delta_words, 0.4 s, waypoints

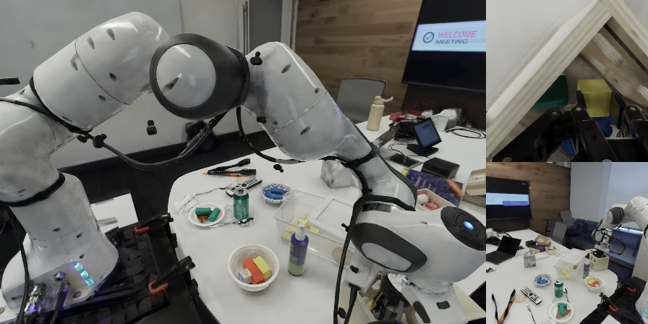R 312 573 345, -2 97 25, 59 -19 79, 29. Camera 652, -1 46 89, 100 2 0

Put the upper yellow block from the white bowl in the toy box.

R right 1 up 3 tipright 1 open 15
